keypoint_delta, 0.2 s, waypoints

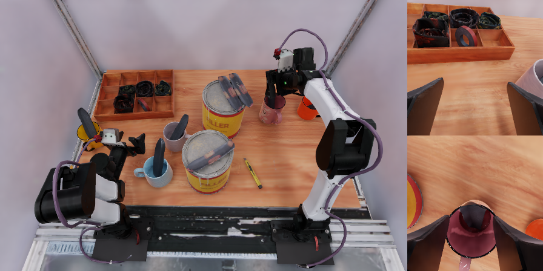R 271 703 617, -26 71 65, 93 2 35, 58. L -286 745 444, 15 0 99, 98 -13 -15, 86. Camera 854, -1 86 51, 100 2 0

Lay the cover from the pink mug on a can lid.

R500504508494496500502496504 L500500500
